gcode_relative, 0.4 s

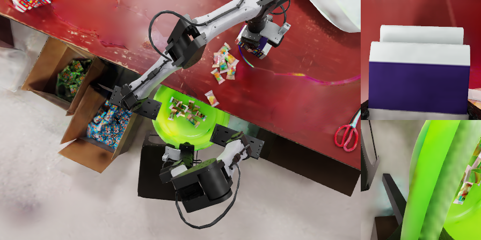R -98 -44 -102, 43 10 -90, 87 23 44, 15. L 387 -140 83, -6 -33 -94, -99 17 1, 61. Camera -13 -4 865, 2 3 -100, 36 -93 -2

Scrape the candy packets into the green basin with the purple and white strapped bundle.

T1 G91 G1 X0.0 Y0.0 Z0.0 A0.0 B0.0 C0.0 S0.0
T2 G91 G1 X18.6 Y27.8 Z-28.3 A-0.3 B0.0 C-5.8 S50.9
